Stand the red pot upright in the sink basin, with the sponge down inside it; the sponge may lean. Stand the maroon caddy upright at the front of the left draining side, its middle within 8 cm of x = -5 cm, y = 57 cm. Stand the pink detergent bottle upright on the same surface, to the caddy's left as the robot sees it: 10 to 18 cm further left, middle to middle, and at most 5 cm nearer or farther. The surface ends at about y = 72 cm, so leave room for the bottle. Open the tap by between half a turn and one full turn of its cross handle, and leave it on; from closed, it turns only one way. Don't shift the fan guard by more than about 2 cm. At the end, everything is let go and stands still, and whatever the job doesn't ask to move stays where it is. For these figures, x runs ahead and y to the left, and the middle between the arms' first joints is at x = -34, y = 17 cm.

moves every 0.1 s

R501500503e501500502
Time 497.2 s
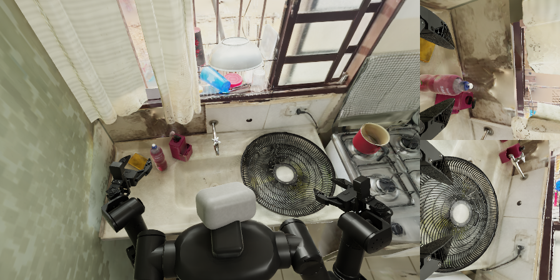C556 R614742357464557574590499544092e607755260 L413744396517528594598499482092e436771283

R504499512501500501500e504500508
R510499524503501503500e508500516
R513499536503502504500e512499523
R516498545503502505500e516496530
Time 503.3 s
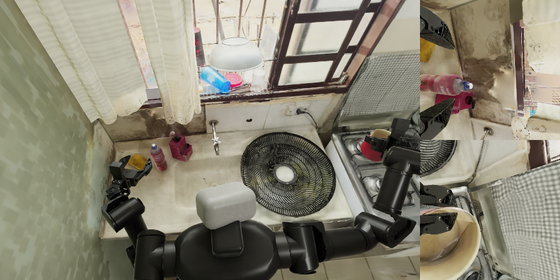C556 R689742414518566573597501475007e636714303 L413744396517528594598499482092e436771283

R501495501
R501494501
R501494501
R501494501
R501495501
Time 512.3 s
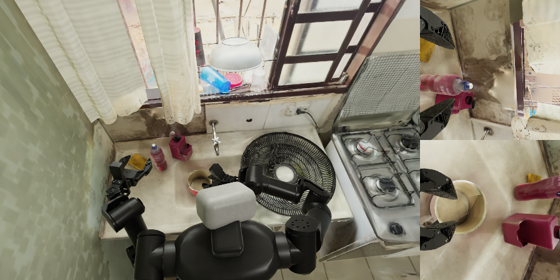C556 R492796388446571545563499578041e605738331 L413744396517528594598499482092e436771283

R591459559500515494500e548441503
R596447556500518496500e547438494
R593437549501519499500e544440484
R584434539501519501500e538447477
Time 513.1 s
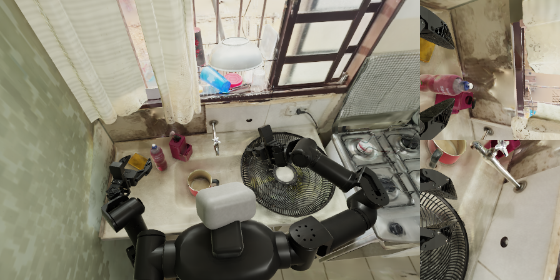C556 R547758414467571562588500547041e630704321 L413744396517528594598499482092e436771283

R503497501
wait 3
L499500501e500500501
L496501503500498499500e500500502
L491502507500496499500e500500504
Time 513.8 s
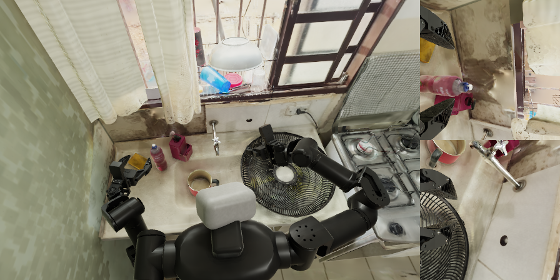C556 R547758414467571562589500546041e630704321 L412745397516528595599499484092e436771283

L486504510500495498500e500499507
L483505513500494497500e500499510
L478507515499492496500e500498512
L475508518499490496500e500498514
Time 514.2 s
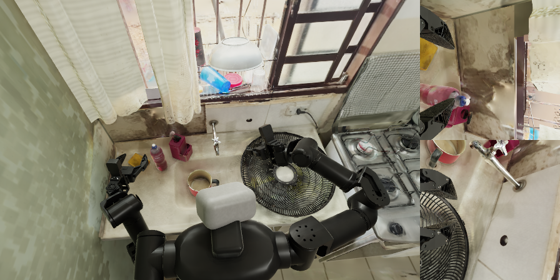C556 R547758414468572562589500546041e630704321 L404747403507529596600495494092e436770287

L472510519499489495500e500497515
L471512519498488494500e500497517
L469515519498487494500e500496518
L469516520498487494500e500495519
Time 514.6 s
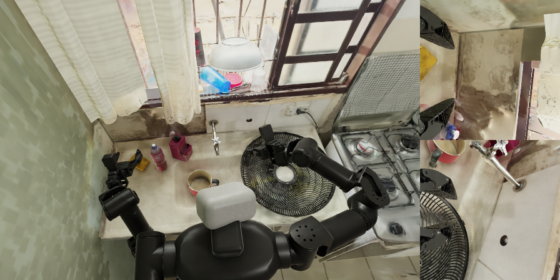C556 R547758414468572562589500546041e630704321 L392752410492531595599488512092e436769294

L469519519496486493500e500494521
L470520518495486492500e500493523
L472521517495486492500e500492523
L474524515495486492500e500491523
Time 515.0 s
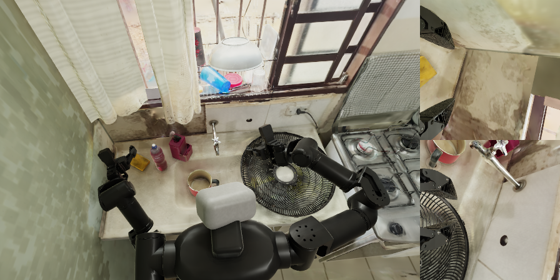C556 R547758414468572562589500546041e630704321 L381759416478538590593481531092e435766301

L478526514493487491500e500490523
L481526512492487491500e500489524
L484525511492487491500e500488524
L489526509491488491500e500488523
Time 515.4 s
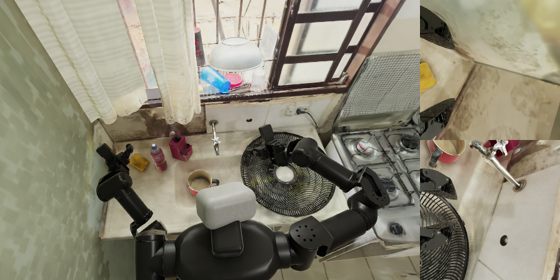C556 R547758414468572562589500546041e630704321 L372771421466552578581474553092e435761311

L495526507490489491500e500487522
L498523506490490492500e501486522
L502522504489491492500e501486521
L507520503489493492500e500485520
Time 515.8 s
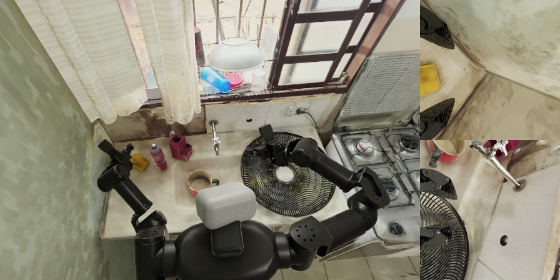C556 R547758414468572562589500546041e630704321 L371781422462567564569475568092e435756320

L509517502489494493500e501485519
L511515500489495493500e501485518
L515512500489496494500e501485517
L515509499489496494500e501485516
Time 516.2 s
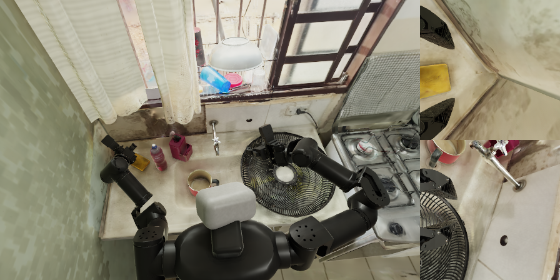C556 R547758414468572562589500546041e630704321 L375787421463579549562482576092e435750327

L516507499490497495500e501485515
L516504498490498495500e501486514
L516503497491499496500e501486512
L515500497492500497500e501487511
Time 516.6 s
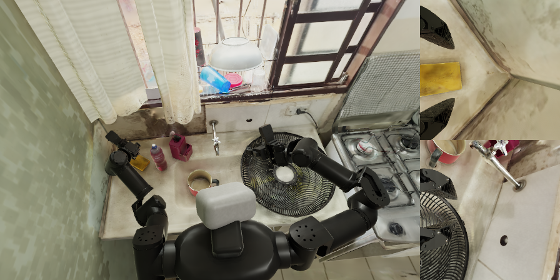C556 R547758414468572562589500546041e630704321 L381788420467587536559489580092e435745332

L514500497493500497500e500489509
L512499498494500497500e499489508
L510499498494501498500e500490507
L508498498495501498500e500492506
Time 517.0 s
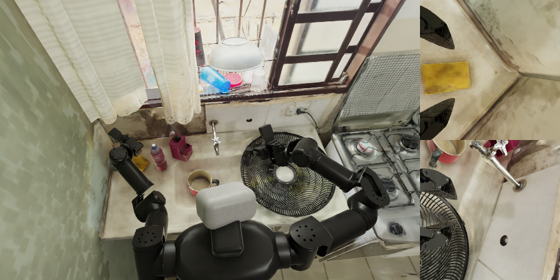C556 R547758414468572562589500546041e630704321 L385788418470591528559495581092e435741335

L506498499497500499500e500494504
L503499500e500498502
L502500500e500499501
hold
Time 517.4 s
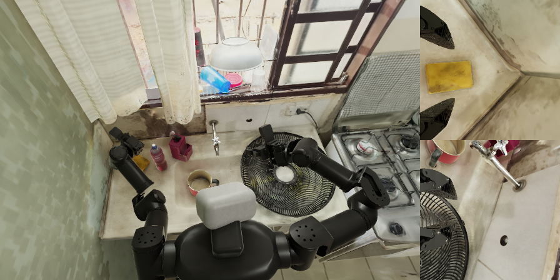C556 R547758414468572562589500546041e630704321 L386788418470592526559496581092e435740335

hold
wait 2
L497509505499500498500
L494518510498499497500
L490527508
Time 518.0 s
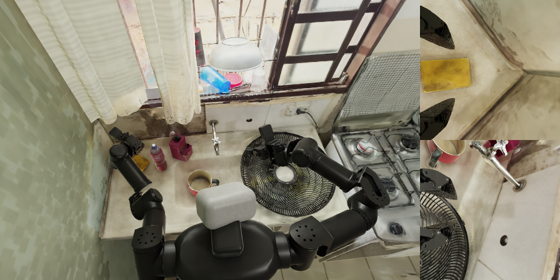C556 R547758414468572562589500546041e630704321 L385792421473593525558495582092e432738336

L491531507
L492528503
L494522501
L496512500499500500466
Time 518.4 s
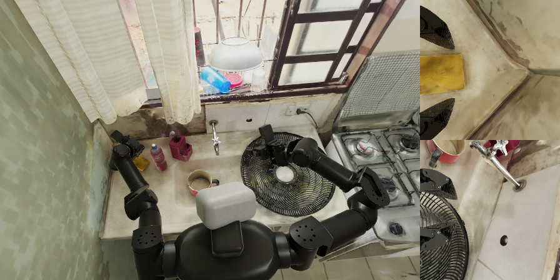C556 R547758414468572562589500546041e630704321 L383802423473593525558495582090e427737335

L498505499499500500466e492500496
L498500500500500500471e493501496
L496501498499500502487
L498503497
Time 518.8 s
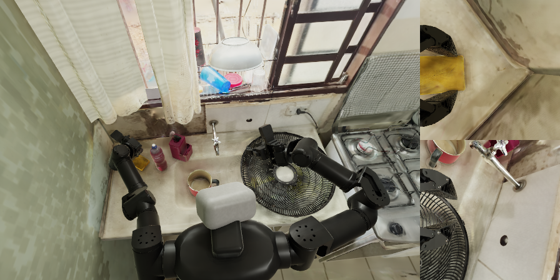C556 R547758414468572562589500546041e630704321 L383802424473593525558495581063e425737334

L498502498
L500496501
L500489503500500500506
L500479507
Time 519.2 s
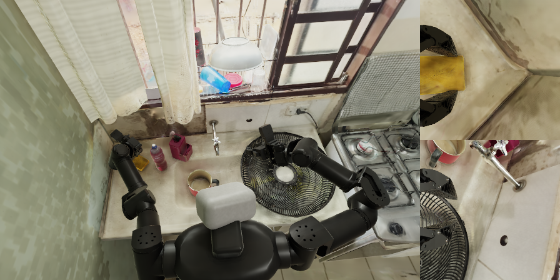C556 R547758414468572562589500546041e630704321 L382800423472593523558497582063e425735335

L501472511
L501474510
L501480508
L500490504
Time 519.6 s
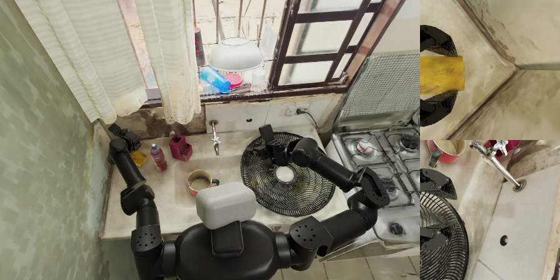C556 R547758414468572562589500546041e630704321 L383792426472593524558496582063e425731338

L500496503
hold
L499498501
L499497501
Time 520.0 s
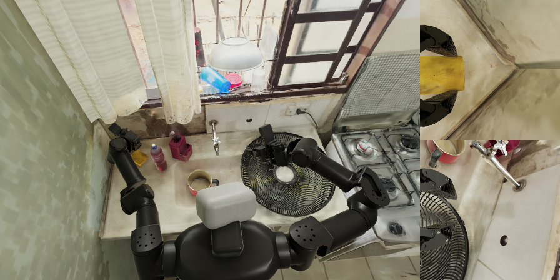C556 R547758414468572562589500546041e630704321 L383792426472593524558496582063e425730338

L499498501
L499498501
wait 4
L502499496502501500500
L504498492504502501500
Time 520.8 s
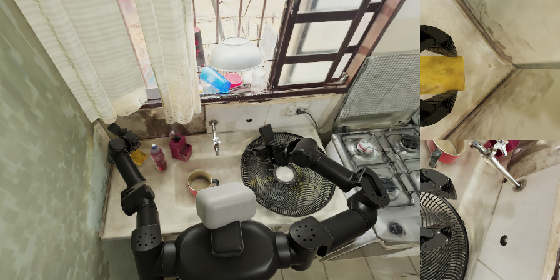C556 R547758414468572562589500546041e630704321 L383790426472592526558495581063e426733336

L508498482507505503500
L512497476509507505500
L512496469511508506500
L513494467513509506500e506550449
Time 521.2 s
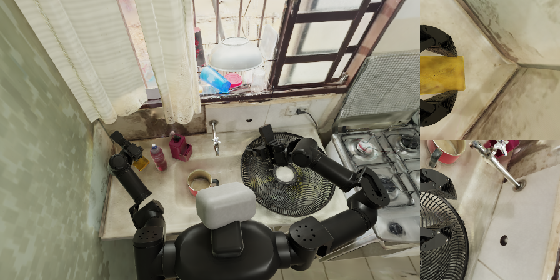C556 R547758414468572562589500546041e630704321 L388787418471585543568486572063e433750325

L508497474509506505500e495535456
L505499471507506507500
L512494470511509506500
L509497474508507505500
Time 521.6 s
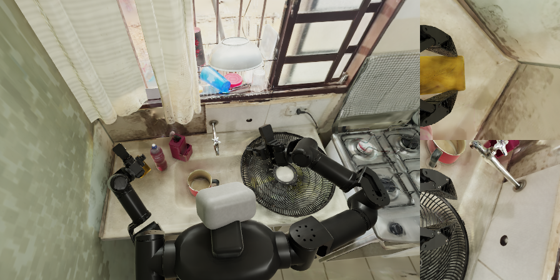C556 R547758414468572562589500546041e630704321 L392784409470577557575482563063e432762309

L507497472508507505500e482517443
L511492471512509506500e476514427
L506499471507506507500
L514499474507508506500
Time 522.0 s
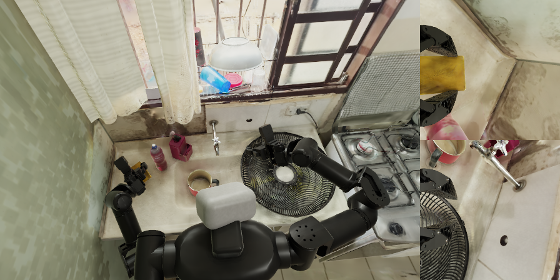C556 R547758414468572562589500546041e630704321 L397782398472565571583480552063e426767284

L521494475511511506500e488498432
L514498478507507505500e487495446
L521502484504508504500
L531499490506511503500
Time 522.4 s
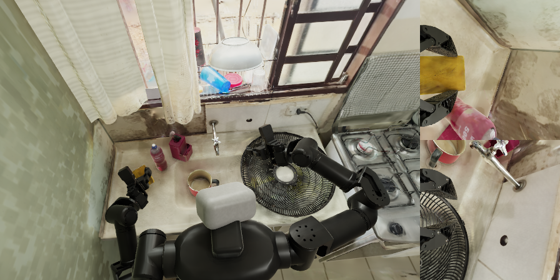C556 R547758414468572562589500546041e630704321 L404779392478554581590479538063e423766265

L529501491505511503500
L530502495504510503500
L534501499504511502500
L541502500504512502500
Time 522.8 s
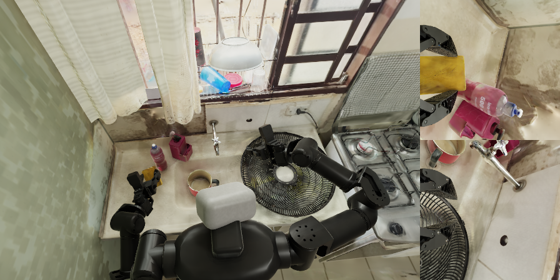C556 R547758414468572562589500546041e630704321 L417778391489547588595480523063e422764255

L525502500502507502500
L528503500502508501500
L532501502503510502500
L540502501504512502500
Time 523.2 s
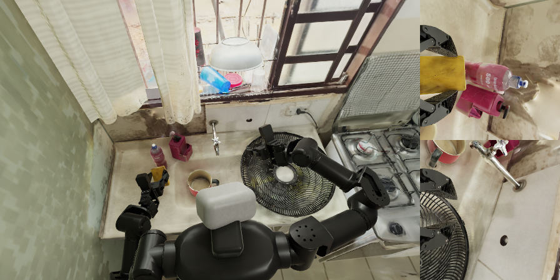C556 R547758414468572562589500546041e630704321 L429778392499542591598482510063e420762253

L527501500503509501500
L528503500502509501500
L532501502503510502500
L539502501504512502500
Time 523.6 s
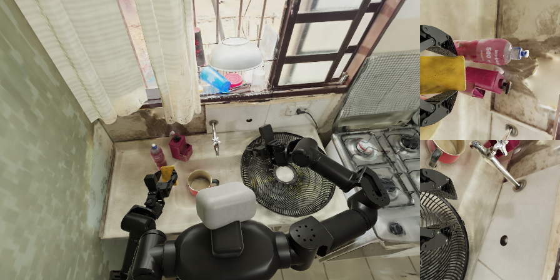C556 R547758414468572562589500546041e630704321 L442778393511537592599485495063e418761252

L526503500502508501500
L526505500502508501500
L532502502503510502500
L539502502504511502500
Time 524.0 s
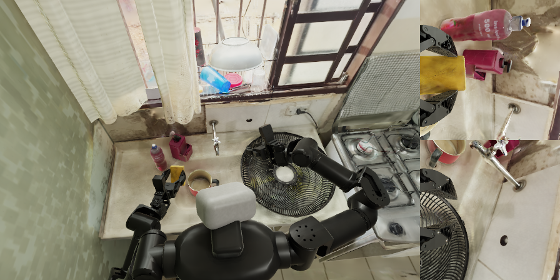C556 R547758414468572562589500546041e630704321 L454778394522534592597488482063e416760253

L526501502503508502500
L527503501502508502500
L532501502504510502500
L537501502504511501500
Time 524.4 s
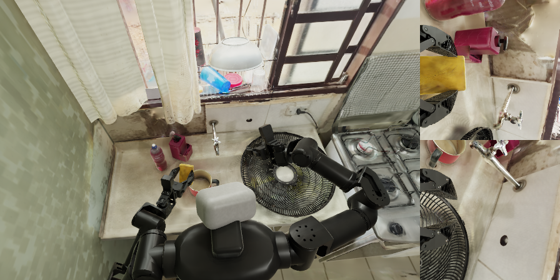C556 R547758414468572562589500546041e630704321 L466778395533529590595491468063e414760257

L526503501502508502500
L521502501502507502500
L520501501502506501500
L518501501502506501500
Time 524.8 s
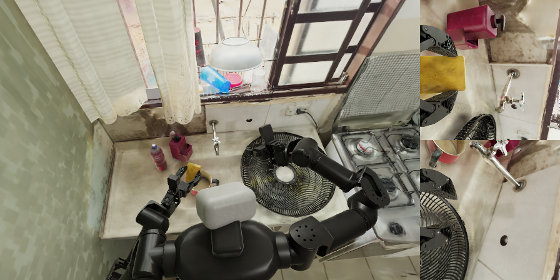C556 R547758414468572562589500546041e630704321 L475778395541527587591494459063e413761260

L515501501502505501500
L511501502501503501500
L509502501501503500500
L508501501
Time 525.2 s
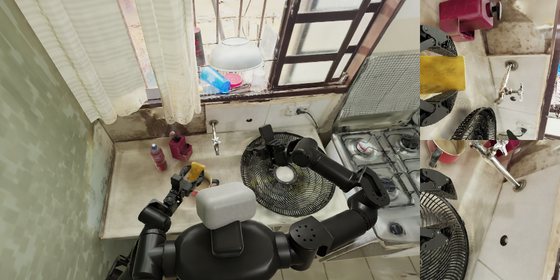C556 R547758414468572562589500546041e630704321 L480778396545525586589496454063e413761263

L506502500500502501500
L507501500
L507500501501502501500
L507501501
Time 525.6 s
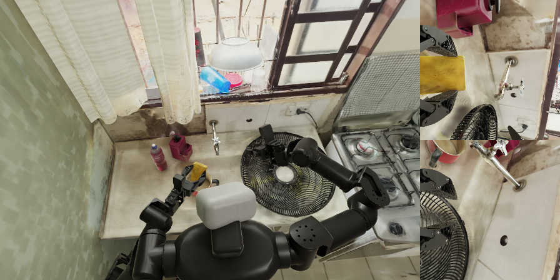C556 R547758414468572562589500546041e630704321 L482778396547525585588497452063e413761264

L503501501
hold
hold
hold
L499508499
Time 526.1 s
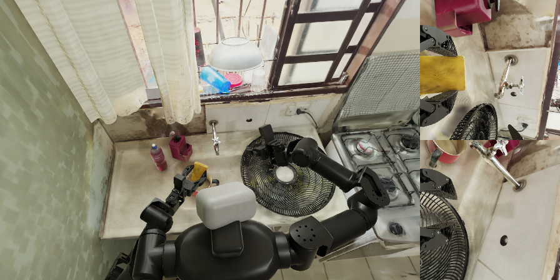C556 R547758414468572562589500546041e630704321 L483778396547525585588498452063e414762264

L499516499
L499529496
L499537495
L500528496
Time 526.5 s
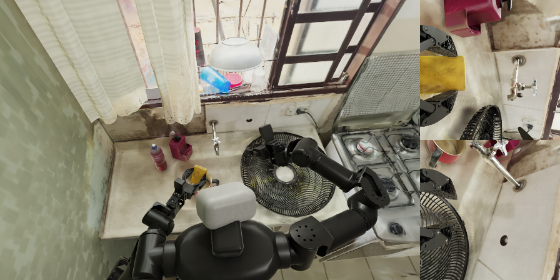C556 R547758414468572562589500546041e630704321 L482788395547525585588498452063e415762262

L500527496
L499530496
L499526496
L500520496
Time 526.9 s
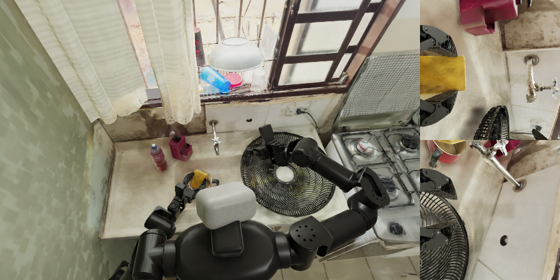C556 R547758414468572562589500546041e630704321 L482797394547525585588498452063e417763261

L500516498
L500514498500501500519
L500505499500501500519
L500499500500500500515
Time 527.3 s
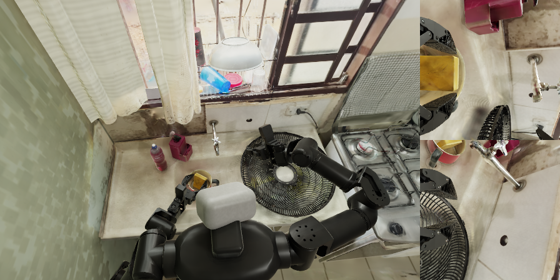C556 R547758414468572562589500546041e630704321 L482801394548525584587498451078e417763261

L500500500500500500506
L499489498
L497478495
L494460492500500500511
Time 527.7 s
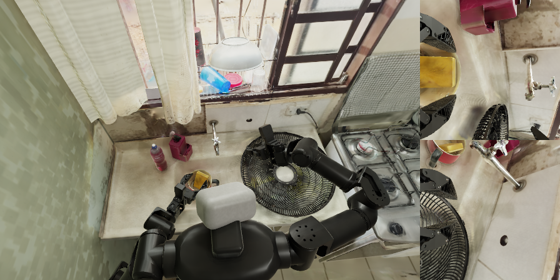C556 R547758414468572562589500546041e630704321 L481795392548525584587497451082e415762260

L493450489500500500511
L494452492502500501509
L495464493
L497483496
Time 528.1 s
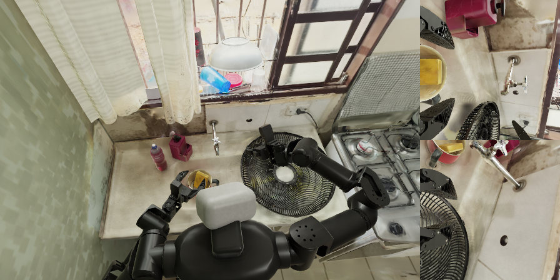C556 R547758414468572562589500546041e630704321 L480779389548525584587498451092e410758258

L498494499
hold
hold
L486495506500495500500e501500497
L449482519502483499500e506501491
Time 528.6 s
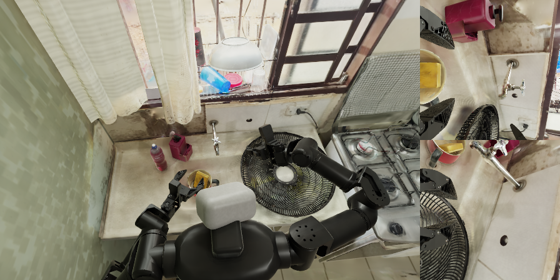C556 R547758414468572562589500546041e630704321 L474777391542524587590498457092e410757256

L406466527506469499500e512502483
L379461521506462500500e514502478
L383466505505464501500e514501479
L417476496503475501500e510500485
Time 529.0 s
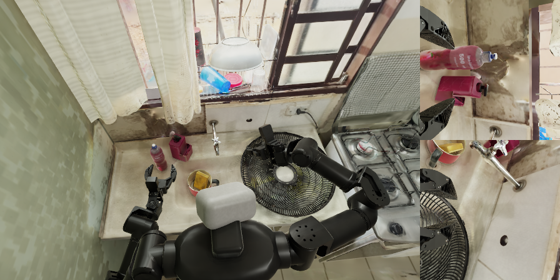C556 R547758414468572562589500546041e630704321 L432764397498518598600500502092e414758250

L464490495501489500500e505500493
L491497499
hold
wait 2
L500501508
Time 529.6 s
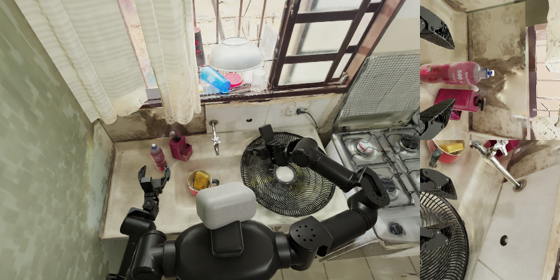C556 R547758414468572562589500546041e630704321 L426763397492517598600500508092e415758250

L499503517
L499505528
L499506533
L499504532
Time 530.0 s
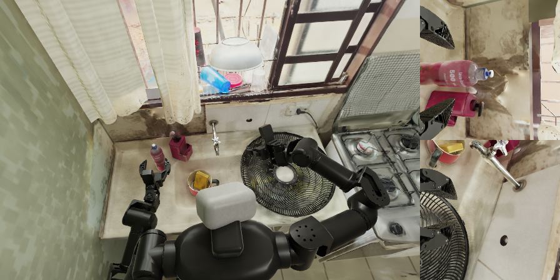C556 R547758414468572562589500546041e630704321 L425765407491518598600500509092e415761259

L499504529
L499503523
L500503518
L500502510500501500460
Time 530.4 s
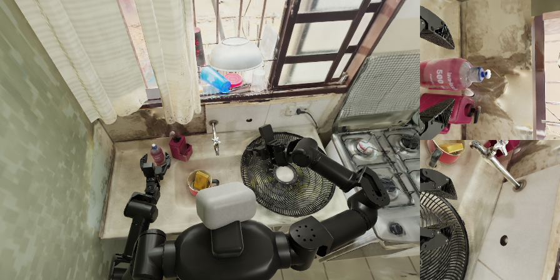C556 R547758414468572562589500546041e630704321 L425766415492517598600500508090e416763267

L501501504500501500460
L500500501500500500460
L500499501500500500470
L501500501500500500479
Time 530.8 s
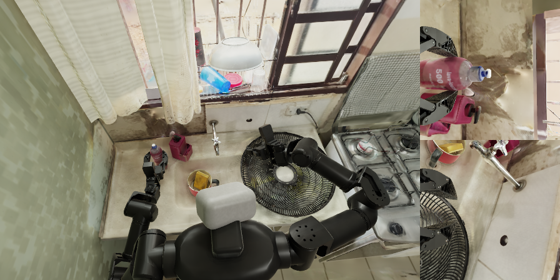C556 R547758414468572562589500546041e630704321 L425766416492518598600500508061e416763268

L500500501500500500479
L501491497500500500480
L501482493
L500474492
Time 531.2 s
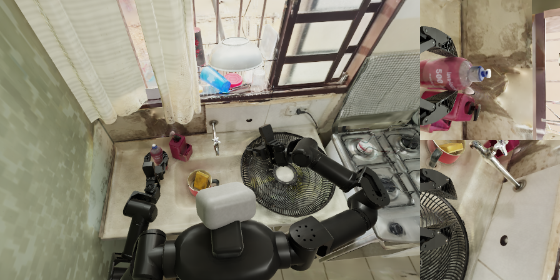C556 R547758414468572562589500546041e630704321 L426764414493519598600499508061e415763268

L498470492
L499480495
L499489499
L499496500
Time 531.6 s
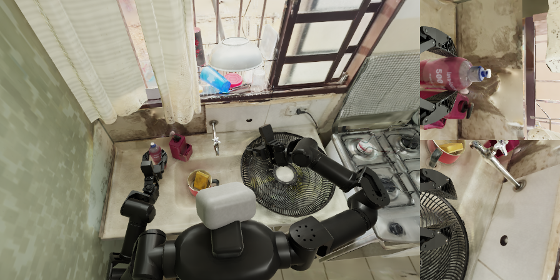C556 R547758414468572562589500546041e630704321 L425759412492518598600500508061e414762267

L499496500
L499496500
L499496500
L499496500
L500497500
hold
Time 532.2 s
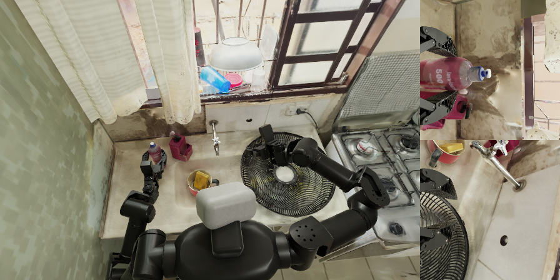C556 R547758414468572562589500546041e630704321 L425758412492518598600500508061e414762267

hold
hold
L495500496500499500490
L490501492500498500490
L479502484500495500490
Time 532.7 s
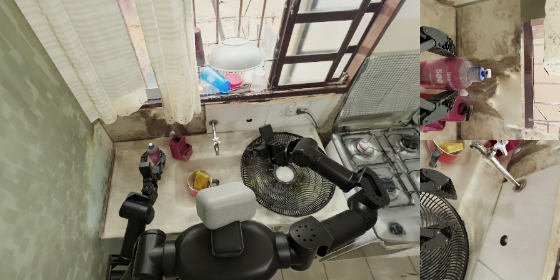C556 R547758414468572562589500546041e630704321 L423758410490518598599500510061e414762264

L473503478500494500490
L478503482500495500490
L478504481500495500490
L475503478500494500490
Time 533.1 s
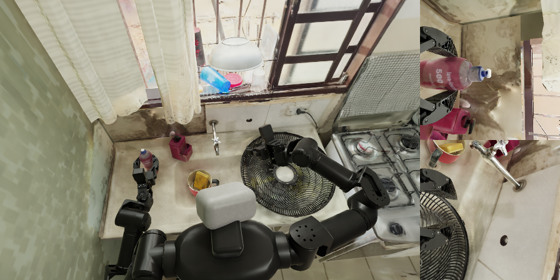C556 R547758414468572562589500546041e630704321 L413758402483517597598500517061e414760256

L470505475500493500490
L480503483500495500490
L481503481499496500490
L479502475500495500490
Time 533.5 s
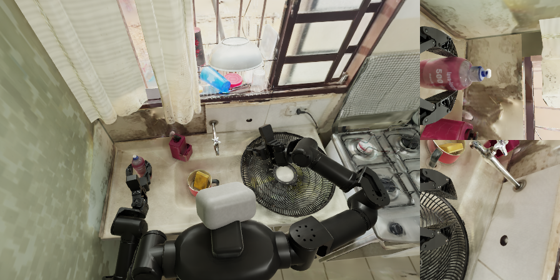C556 R547758414468572562589500546041e630704321 L404759394476517596597500524061e416758248

L473503471500494500490
L483504480499496500490
L484502479499496500490
L483501473500495500490
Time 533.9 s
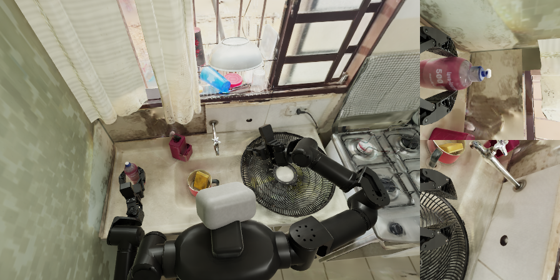C556 R547758414468572562589500546041e630704321 L397760385470517594595500531061e419755239

L478503467500494500490
L485503477500497500490
L485502477499497500490
L483501472500496500490
